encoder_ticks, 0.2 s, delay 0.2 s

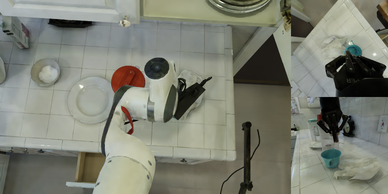R joints -55 2 35 -126 -18 131 -56, 509 -227 356, 1 -24 -97, -74 65 -16, 4. Camera 229 -123 1378, 27 0 -96, 2 -100 0
1422,2069,2451,618,1846,3544,1409,4

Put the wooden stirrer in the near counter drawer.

1427,1885,2443,526,1923,3434,1501,0
